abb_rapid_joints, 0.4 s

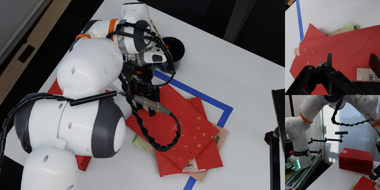R joints 1 46 -10 -86 -10 91 40, 507 -138 87, -68 -19 -71, 48 63 -61, 67. Camera 50 -183 1251, 40 5 -91, 12 -99 0
MoveAbsJ [0.9,45.9,-10.3,-85.9,-9.9,90.7,40.2], vmax, fine, tool0;
g_MoveTo 66.5;

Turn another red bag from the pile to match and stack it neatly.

MoveAbsJ [0.6,53.2,-9.2,-74.9,-6.8,83.1,41.2], vmax, fine, tool0;
g_MoveTo 65.9;
